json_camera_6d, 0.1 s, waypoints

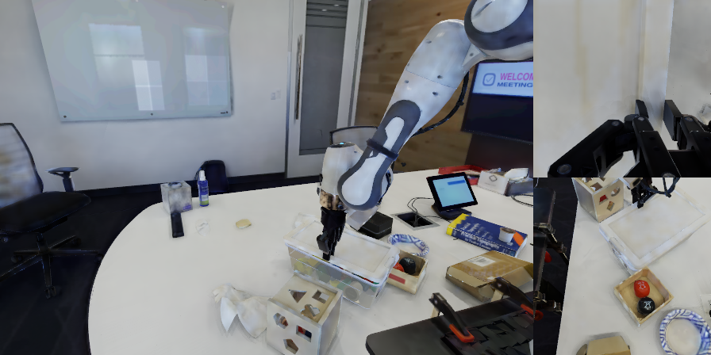R 191 235 864, -1 94 34, -64 26 -73, 23. Camera 662, 1 -94 -35
{"arm": {"position": [0.191, 0.235, 0.864], "rotation": [0.771, 0.229, -0.595, -0.637, 0.257, -0.727], "gripper": 0.023}}

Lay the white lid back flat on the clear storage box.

{"arm": {"position": [0.193, 0.236, 0.862], "rotation": [0.770, 0.229, -0.596, -0.638, 0.257, -0.726], "gripper": 0.000}}
